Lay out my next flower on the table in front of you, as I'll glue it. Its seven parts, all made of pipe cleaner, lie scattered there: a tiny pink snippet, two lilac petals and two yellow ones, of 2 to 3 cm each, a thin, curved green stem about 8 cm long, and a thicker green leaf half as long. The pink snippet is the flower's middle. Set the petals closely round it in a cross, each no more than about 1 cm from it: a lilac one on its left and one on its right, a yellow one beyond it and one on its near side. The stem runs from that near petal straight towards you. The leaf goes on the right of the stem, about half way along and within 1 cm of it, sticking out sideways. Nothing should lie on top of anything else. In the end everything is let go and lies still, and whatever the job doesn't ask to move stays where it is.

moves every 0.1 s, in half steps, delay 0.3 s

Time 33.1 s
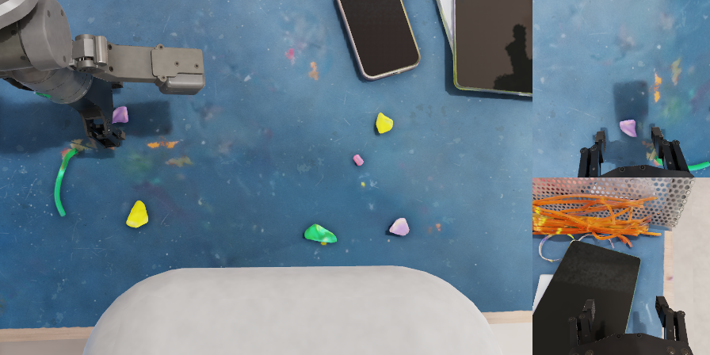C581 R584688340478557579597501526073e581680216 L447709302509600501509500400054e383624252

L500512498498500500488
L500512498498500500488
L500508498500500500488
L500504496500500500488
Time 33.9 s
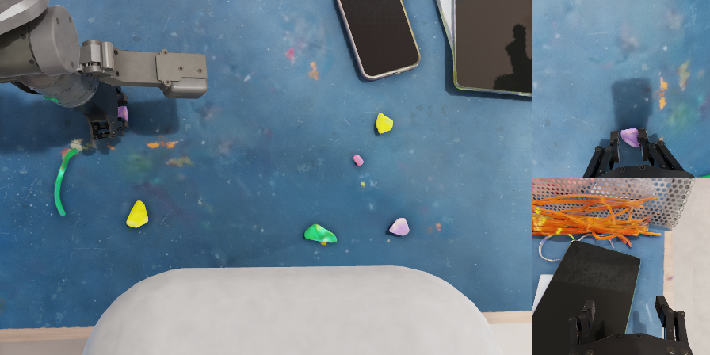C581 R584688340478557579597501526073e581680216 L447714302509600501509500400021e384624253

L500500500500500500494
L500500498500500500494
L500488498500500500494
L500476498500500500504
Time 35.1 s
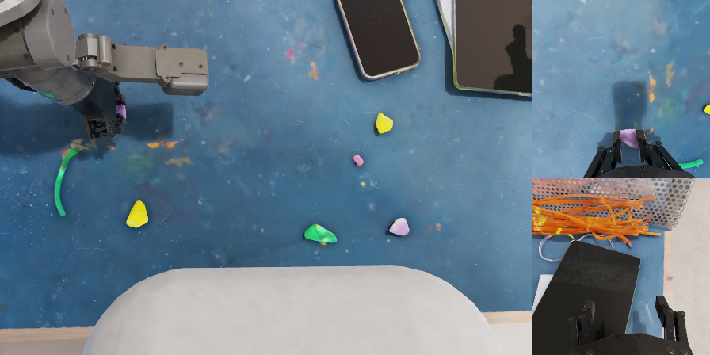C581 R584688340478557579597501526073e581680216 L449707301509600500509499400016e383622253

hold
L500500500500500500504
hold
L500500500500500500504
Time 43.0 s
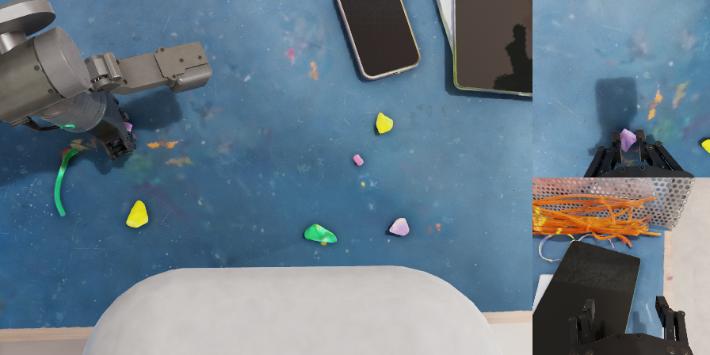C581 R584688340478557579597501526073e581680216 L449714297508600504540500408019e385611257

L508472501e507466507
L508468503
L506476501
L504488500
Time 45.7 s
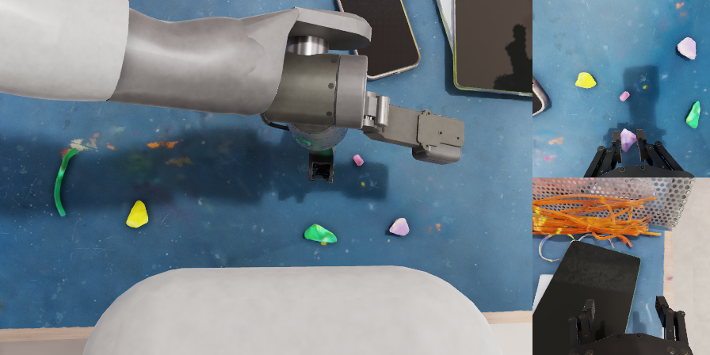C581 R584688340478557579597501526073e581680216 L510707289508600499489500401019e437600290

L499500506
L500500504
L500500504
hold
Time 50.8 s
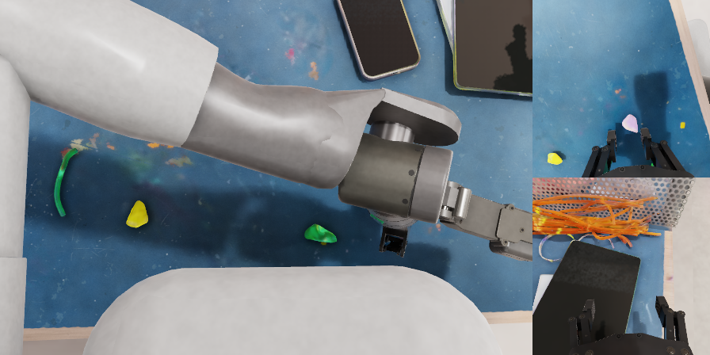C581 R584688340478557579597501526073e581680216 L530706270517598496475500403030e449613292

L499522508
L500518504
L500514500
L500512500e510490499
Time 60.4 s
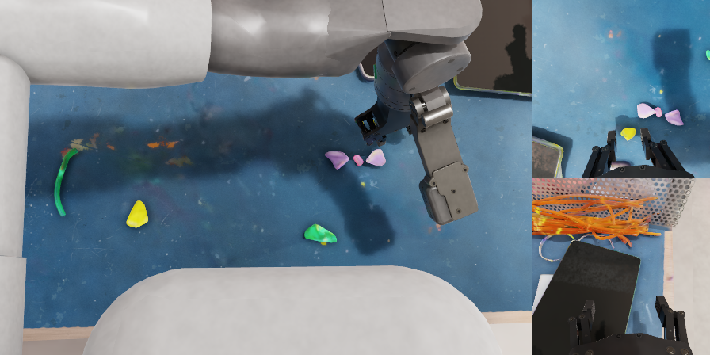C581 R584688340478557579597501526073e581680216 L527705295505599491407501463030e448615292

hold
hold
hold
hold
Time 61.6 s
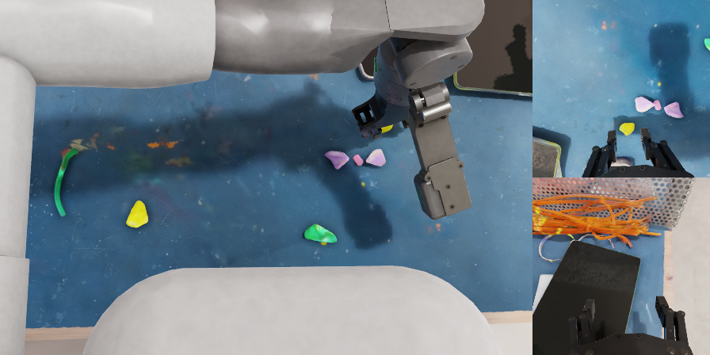C581 R584688340478557579597501526073e581680216 L527706297503600492406500466030e449616292

L495522507
L496518504
L498514500
L498510500
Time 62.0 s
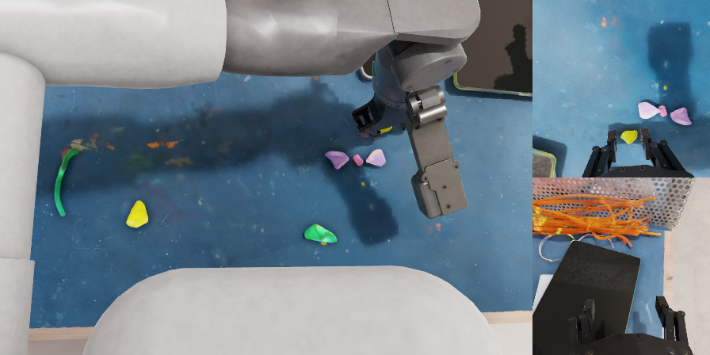C581 R584688340478557579597501526073e581680216 L527711298503600491406500466030e450615292

L498508500500500500494e506490501
L498506502500500500494e506488501
L495502505502500502488
L498502502502500500488
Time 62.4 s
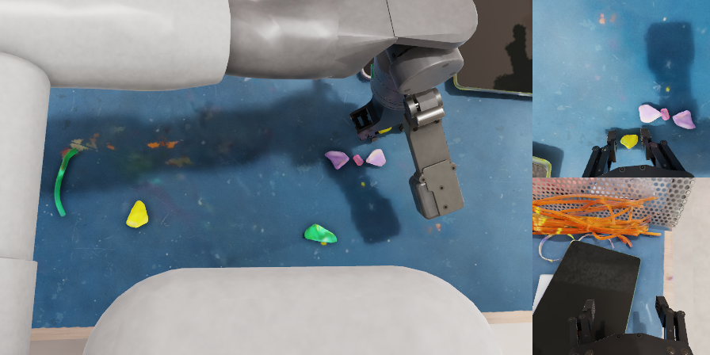C581 R584688340478557579597501526073e581680216 L527713297503600491406500465029e451616292

L498502502500500500488
L496500500500500500490
L496500500500498500492
L498500500500498500494
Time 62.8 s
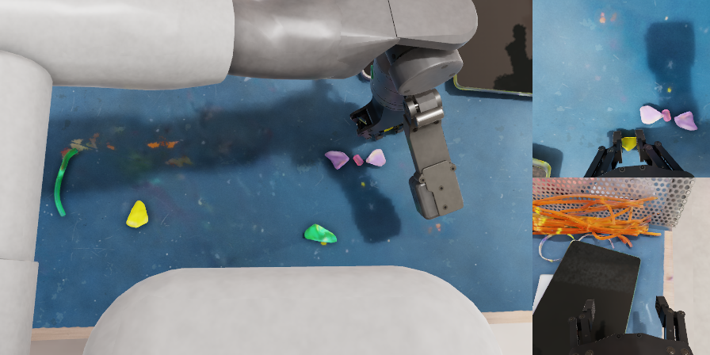C581 R584688340478557579597501526073e581680216 L527714298503600492406500466015e452615292

L500500498500500500495
L500500500500500500495
L500488500500500500504
L500476500
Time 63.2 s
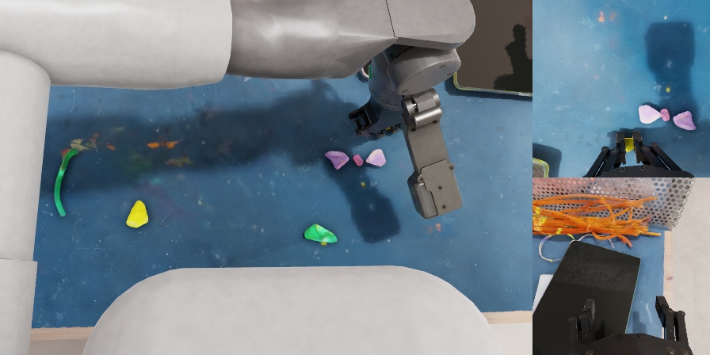C581 R584688340478557579597501526073e581680216 L526714298503600492406500465010e451615292

L502476500
L502476498
L499474494
L499468494e498468498
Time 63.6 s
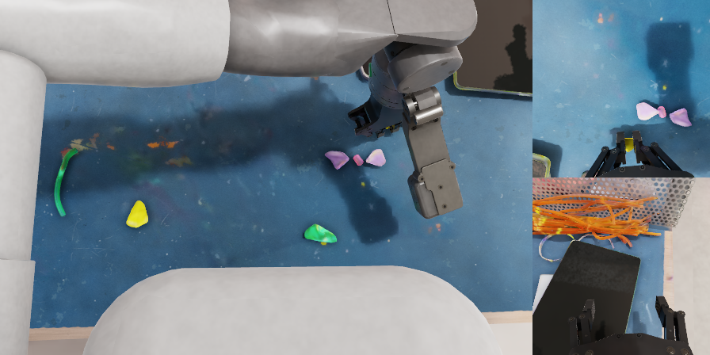C581 R584688340478557579597501526073e581680216 L526712298503600492406500465010e451613292

L499474494e500468498
L498488502
hold
hold
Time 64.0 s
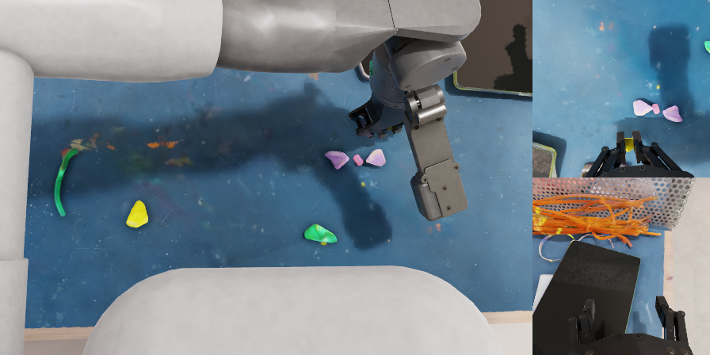C581 R584688340478557579597501526073e581680216 L526706296503600491406500465010e450610292

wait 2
L492502481500510500500e494500499
L474504445500530502500e480500502
L460506415500546500500e466502500
L465502423498540500500e470502500
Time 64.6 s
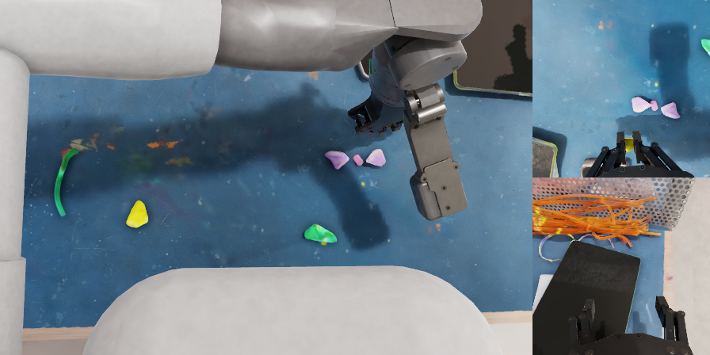C581 R584688340478557579597501526073e581680216 L525706296503600492406500466010e450608291

L483500458498518500500e484502500
L497500490
hold
hold
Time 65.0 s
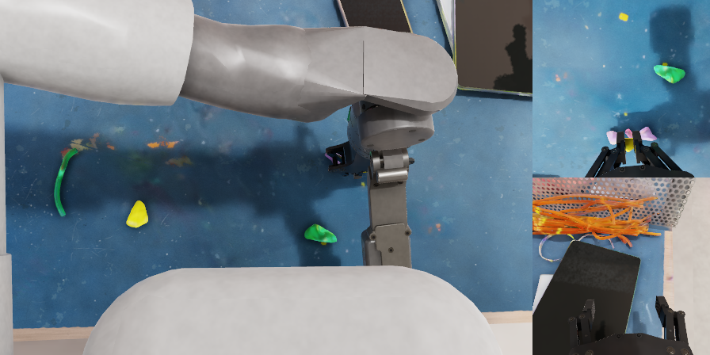C581 R584688340478557579597501526073e581680216 L519707283500600492400500490010e445608291

hold
L500510496
L497520492
L493522489
L495524493
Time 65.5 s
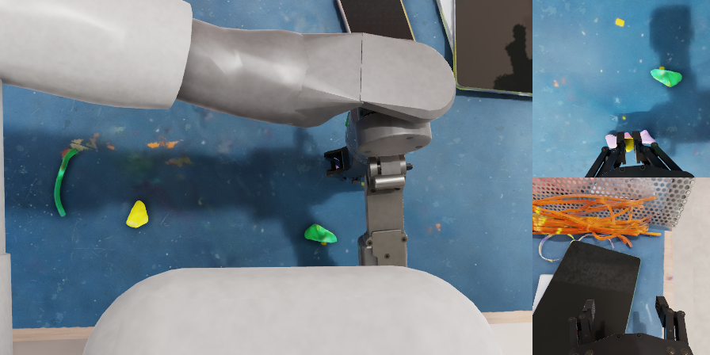C581 R584688340478557579597501526073e581680216 L519707283501600492400500491009e445608291

L498524498e510498499
L498520498e510496499
L498512504
L500510504
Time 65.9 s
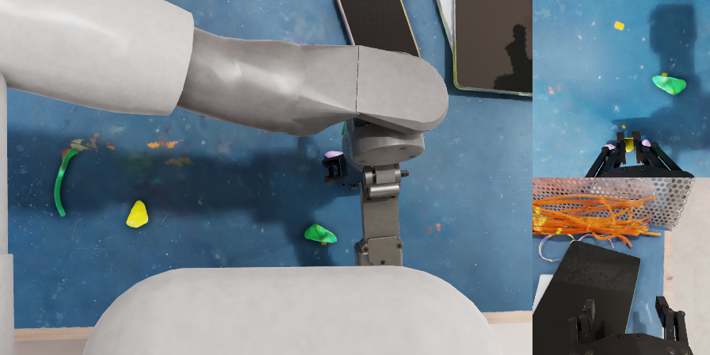C581 R584688340478557579597501526073e581680216 L519711281501600491400500491009e445610292

L500508504500500500514
L500504504500500500514
L500502504500500500511
hold
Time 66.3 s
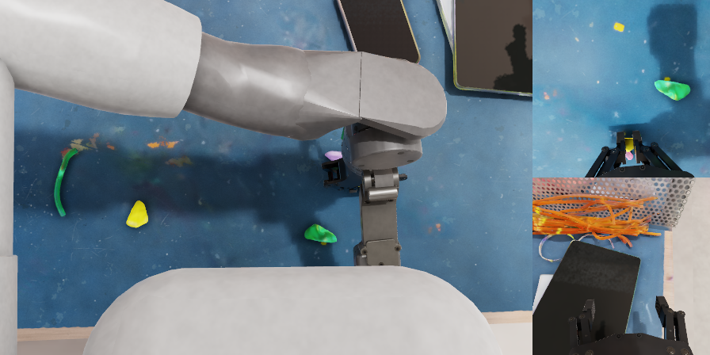C581 R584688340478557579597501526073e581680216 L518713281501600491400500491011e447610292

hold
hold
hold
L500488500
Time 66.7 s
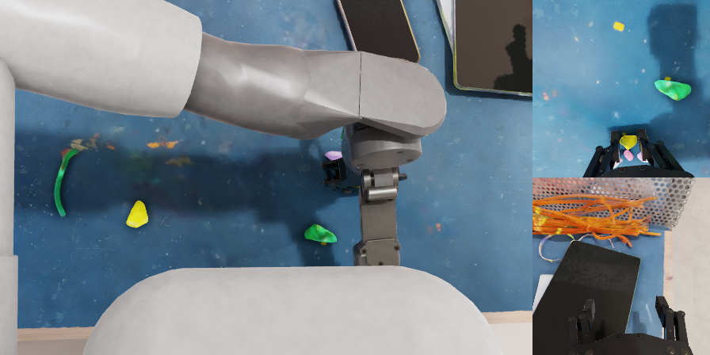C581 R584688340478557579597501526073e581680216 L518714281501600491400500491022e446610292

L500476500
L500470500
L498470498500500500496
L494470497
L494468499
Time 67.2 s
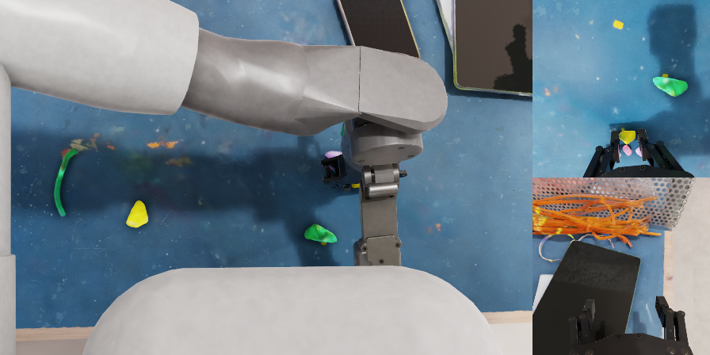C581 R584688340478557579597501526073e581680216 L518711282501600491400500491022e446609292

L496478498e496470496
L500488498e502478496
L498498498
L498500496
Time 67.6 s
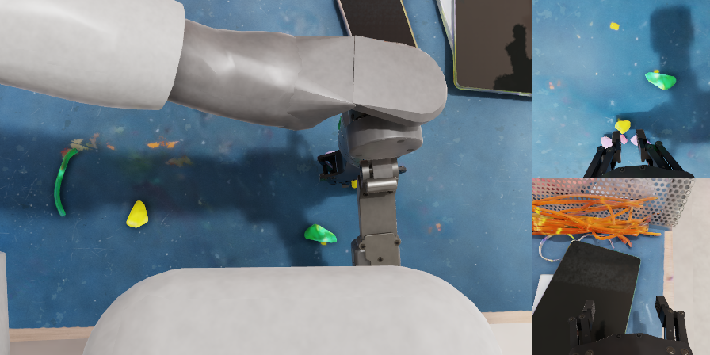C581 R584688340478557579597501526073e581680216 L517706282501600491401500490019e444606291

L498500496
L498500496
hold
hold
hold
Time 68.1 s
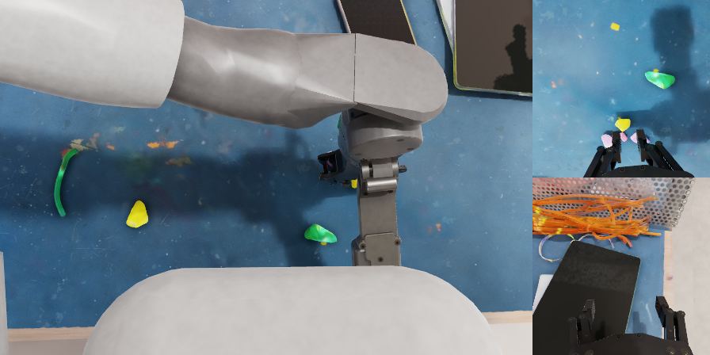C581 R584688340478557579597501526073e581680216 L517705282501600491400500490019e444603291

hold
L496498504e494498499
L480498516502502498500e476498499
L458498533502504498500e452496496
L434498545502506498500e430496492
L415496552502508496500e411494483
L395496552502510496500e394494473
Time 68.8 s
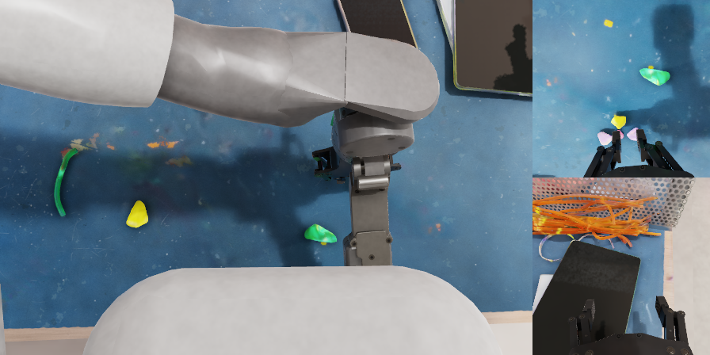C581 R584688340478557579597501526073e581680216 L515705283501600492400501492019e441603290

L380496548502510498500e386496462
L367496537502510500500e381500448
L358496524502512500500e379502433
L356498505500512500500e382506422
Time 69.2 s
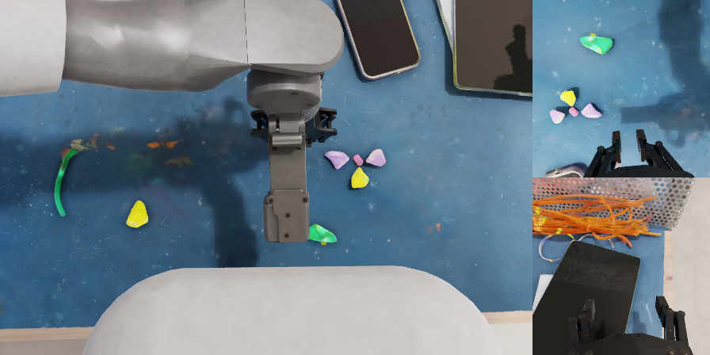C581 R584688340478557579597501526073e581680216 L497704294503600494400503501019e423602286

L358500489498512500500e390510410
L366502476496512502500e401514402
L375502465496510502500e415518399
L388504457498510502500e428520397
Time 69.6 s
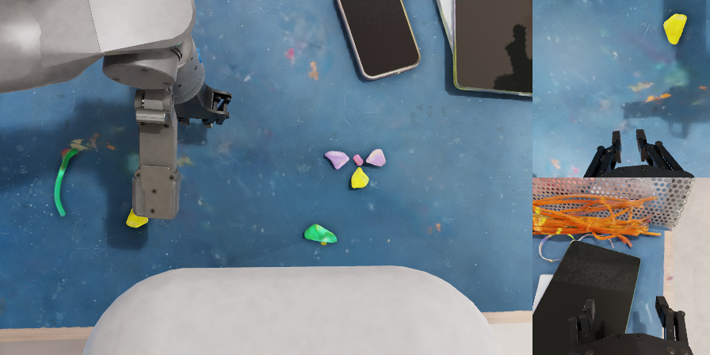C581 R584688340478557579597501526073e581680216 L468704298501600496401502512019e400603273

L405504453496508502500e441520402
L423504453496508500500e456520412
L440504461498506500500e468518426
L460504465496504500500e480514445
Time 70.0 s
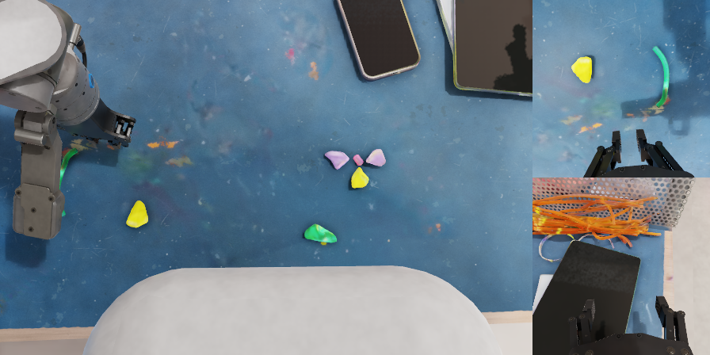C581 R584688340478557579597501526073e581680216 L444705291499600494402500521019e384606254

L476502479e490510469
L489502493e496504485
L498500498
hold
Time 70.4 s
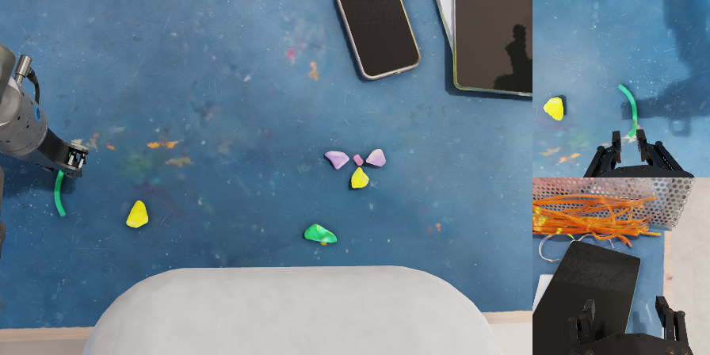C581 R584688340478557579597501526073e581680216 L433705284498600492403500525019e378609240

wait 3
L494512499
L490522499
L486530496
L486528496
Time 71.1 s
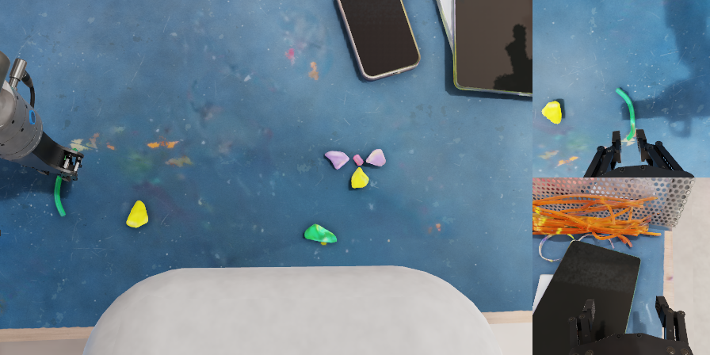C581 R584688340478557579597501526073e581680216 L432706283498600492403500526019e377610239

L490526497
L494526499
L496520500
L498514500500500502495
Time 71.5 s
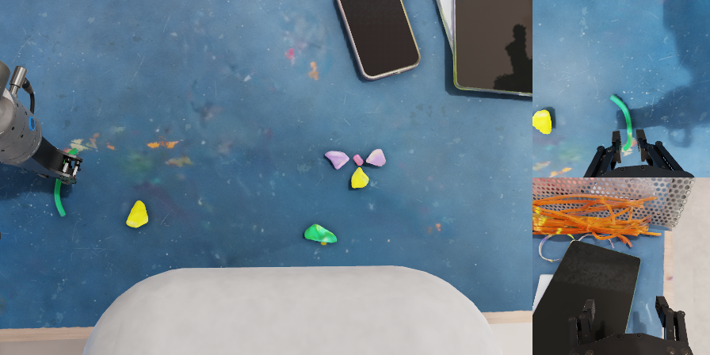C581 R584688340478557579597501526073e581680216 L430710283498600492403500526019e377611239

L498510500500500502495
L498508500500500500490
L498506502500498500492
L496504502500498500492
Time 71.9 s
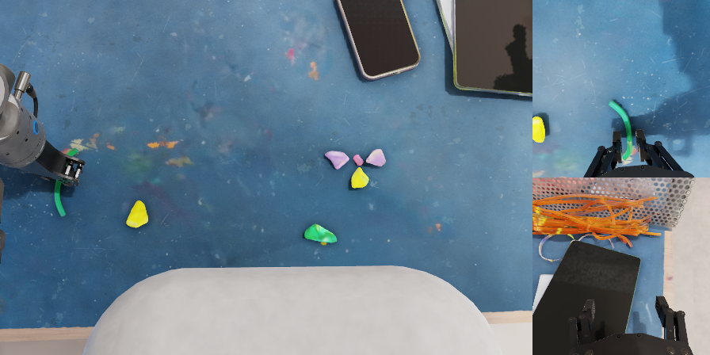C581 R584688340478557579597501526073e581680216 L430714283498600492403500526017e377611240

L496504502500500500495
L496502500500500500495
hold
hold
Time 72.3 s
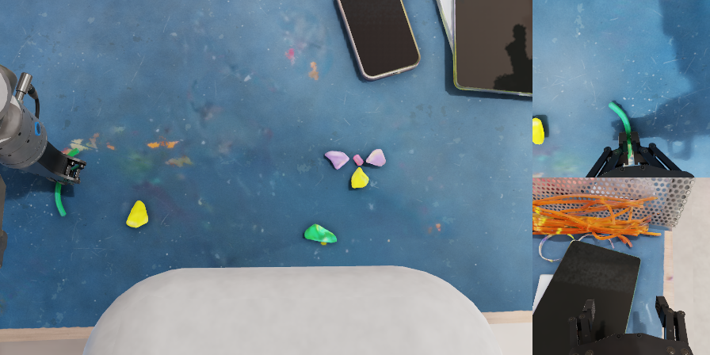C581 R584688340478557579597501526073e581680216 L430714283498600492403500526004e378611240

hold
L500490502500500500504
L500476502
L502476504
L508476503
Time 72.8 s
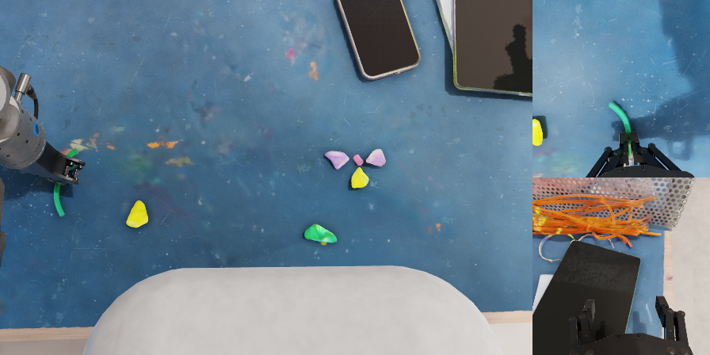C581 R584688340478557579597501526073e581680216 L429714282498600492403500526003e377611240

L510472499
L512468501
L512474503
L508486503
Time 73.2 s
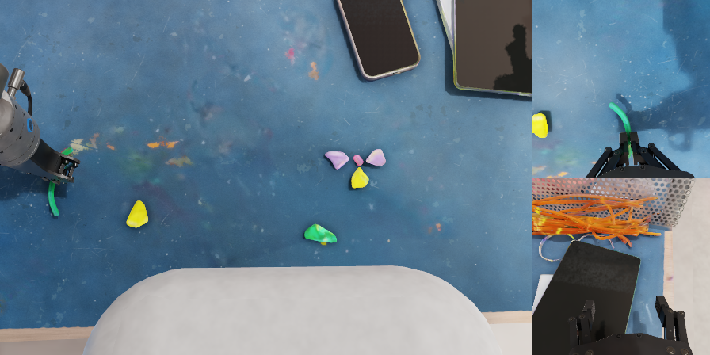C581 R584688340478557579597501526073e581680216 L429710282498600491403500525003e377611238

L504494502
L504496500
L504496500
L504496500
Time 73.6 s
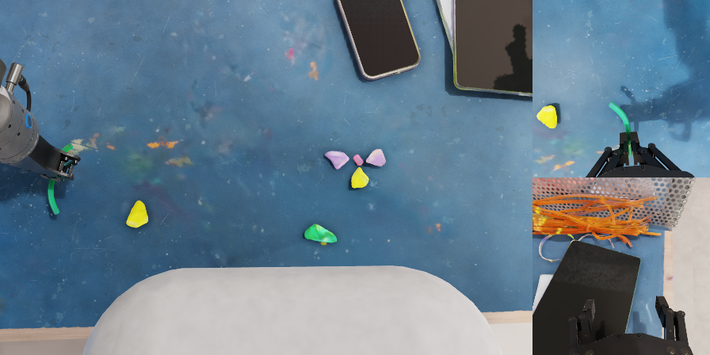C581 R584688340478557579597501526073e581680216 L431707282498600492403500525003e377610238

L504498500
hold
hold
hold
L504498504e503498508
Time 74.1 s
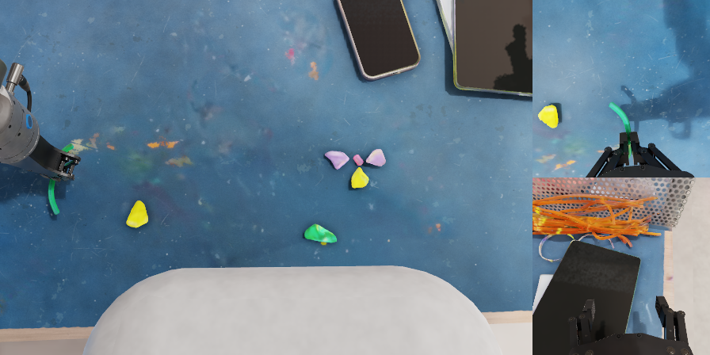C581 R584688340478557579597501526073e581680216 L431706282498600492403500526003e377610238

L515498512e507494523
L531500524502498502500e515490546
L546500536504496502500e524488565
L564500540504496502500e535486581
L580500540506496503500e547486592
L598502536e561488600
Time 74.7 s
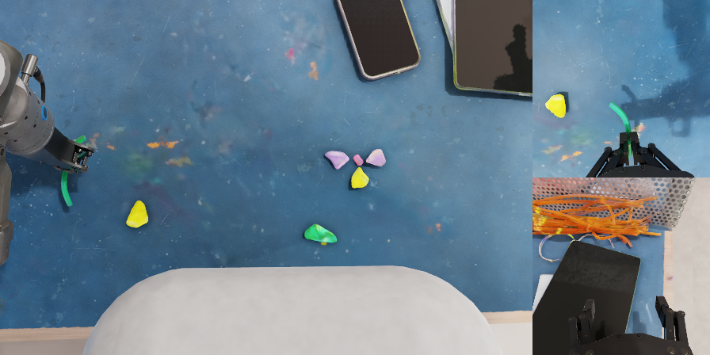C581 R584688340478557579597501526073e581680216 L436706286498600493403500524003e379609244

L616504528504498500500e574492603
L629506517504496498500e589496601
L637506500502496498500e600502594
L641508482500496500500e610508588
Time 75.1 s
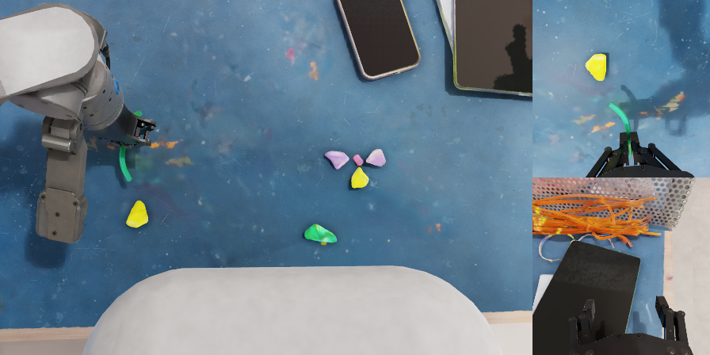C581 R584688340478557579597501526073e581680216 L454706293498600496402498521003e390606262

L641508464498496500500e618512576
L637508450496498500500e618514562
L626506440496498500500e615516548
L611504433494498499500e607516535
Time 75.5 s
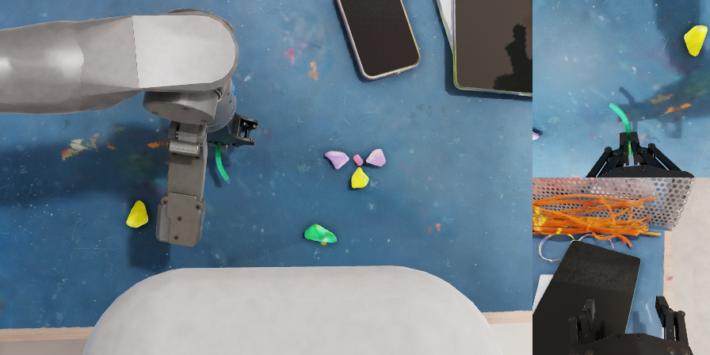C581 R584688340478557579597501526073e581680216 L482707291499600497401499516003e410607280

L593502430494498499500e594516523
L574500440496498502500e579514515
L554500452496498502500e559512509
L532500472e536508504
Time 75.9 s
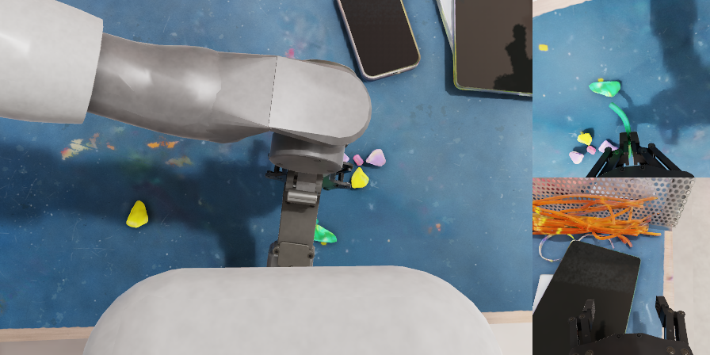C581 R584688340478557579597501526073e581680216 L505707279499600494401500514003e431609290

L511502489e514504502
hold
hold
hold
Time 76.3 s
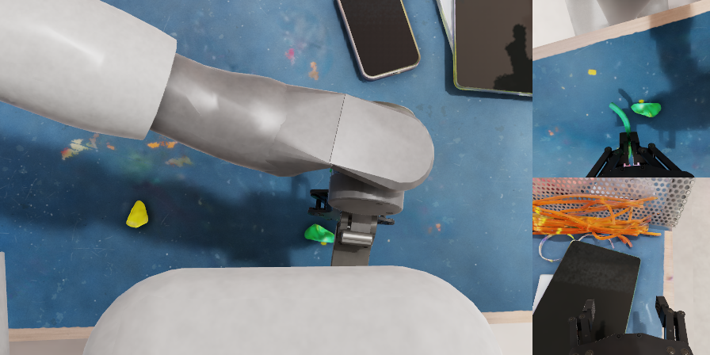C581 R584688340478557579597501526073e581680216 L515707270499600491401500513003e442611292

hold
L506512501500496500500
L512522499500492500500
L510522497500494500500e524492501
L504522498e522486501
L497522506
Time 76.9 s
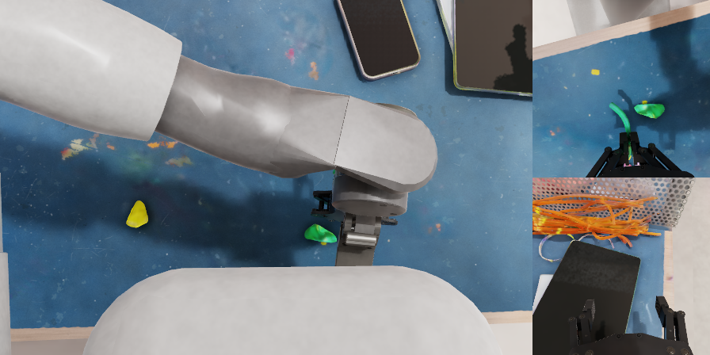C581 R584688340478557579597501526073e581680216 L516708270499600491401500511003e443612292

L498518504
L500512500
L500510500
L498508502500500500514
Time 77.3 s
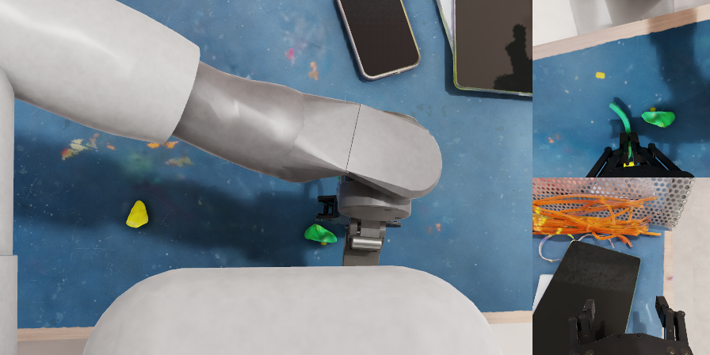C581 R584688340478557579597501526073e581680216 L517713270500600491400500509003e446611292

L498504502500500500508
L500502502500500500505
hold
hold
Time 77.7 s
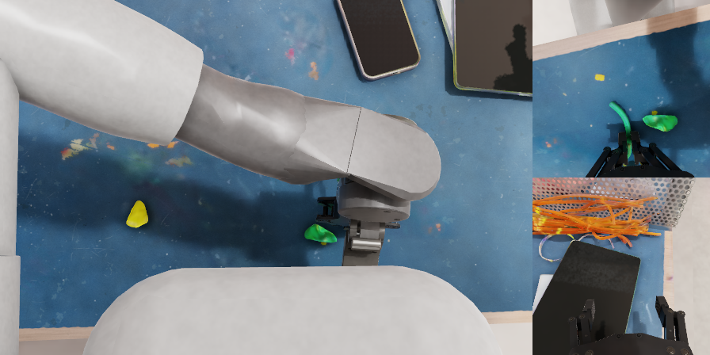C581 R584688340478557579597501526073e581680216 L517714270500600491400500509009e447612292

hold
L500488500
L500476500
L500472500e502470498
L498472500500500500522e500466498
L492470501502502502522
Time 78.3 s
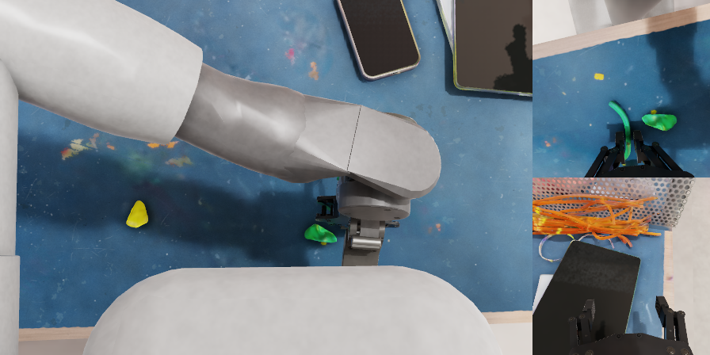C581 R584688340478557579597501526073e581680216 L517713270499600491400500509012e446611292

L492468497500502500516
L496478498
L498490500
L498496498e504488498
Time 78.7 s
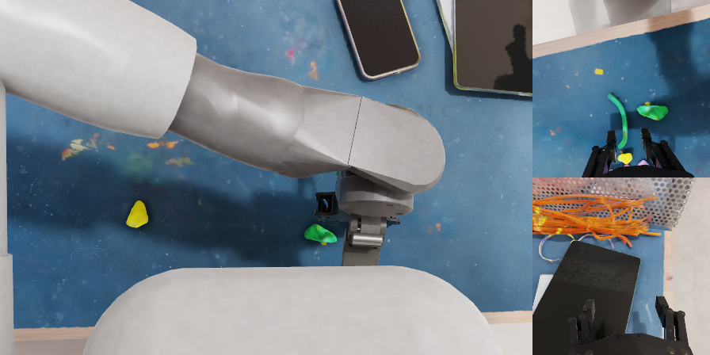C581 R584688340478557579597501526073e581680216 L516708270499600491400500509032e446606291

L500498496e506488499
L498500498
L498500496
hold
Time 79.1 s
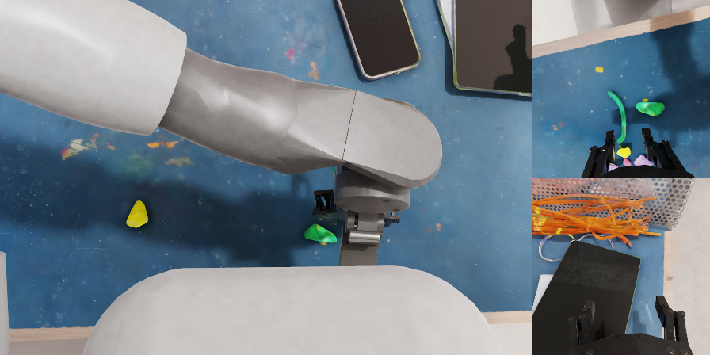C581 R584688340478557579597501526073e581680216 L516706270500600491400501508033e445604291

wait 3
L494500503e494496499
L474500515502502500500e476496499
L444500530504506500500e446494496
L417502539502508502500e421492489
L397502538502508502500e402490480
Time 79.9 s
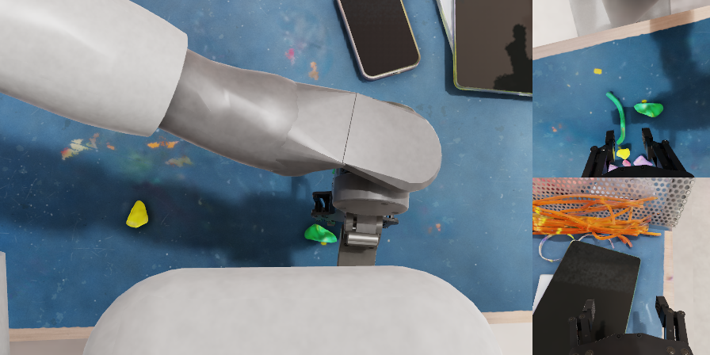C581 R584688340478557579597501526073e581680216 L514706270500600491400500510034e443603291

L383500535502508502500e389492469
L375498521500510502500e380494456
L372498509500512502500e380496443
L376498491498512502500e383500432
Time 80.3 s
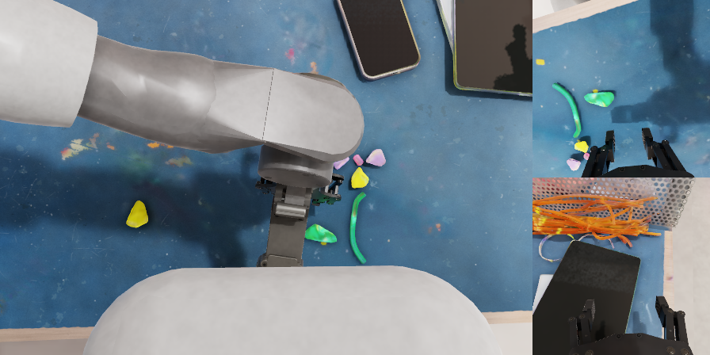C581 R584688340478557579597501526073e581680216 L498706278498600494401499516034e428602288

L388496479496510502500e392504425
L403496470496510500500e405508420
L421496469498510498500e421510422
L439498467498508498500e438510430
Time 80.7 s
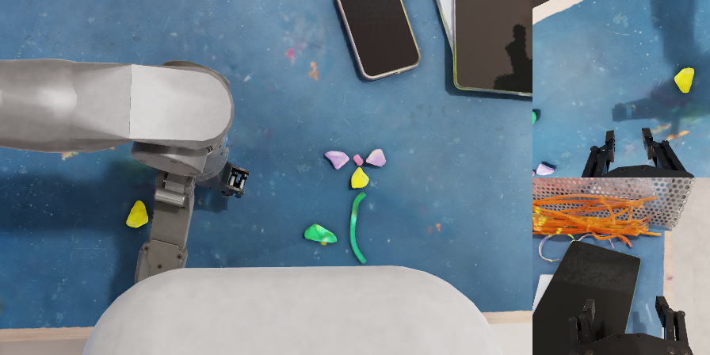C581 R584688340478557579597501526073e581680216 L473706279496600493403498526034e405602276

L459498473e456510446
L476498483498502498500e476506467
L491498493e490502485
hold
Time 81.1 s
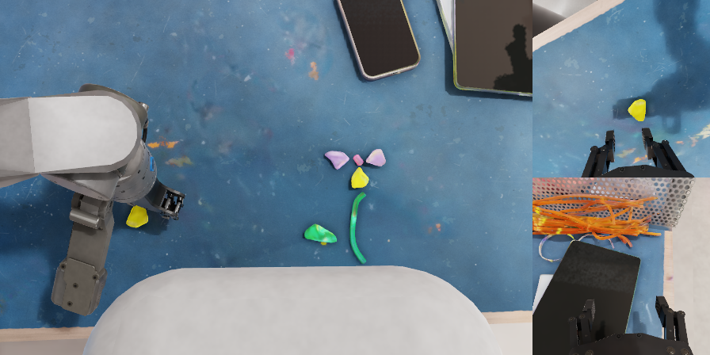C581 R584688340478557579597501526073e581680216 L458705273497600492406499533034e390603263

hold
hold
hold
L496512500
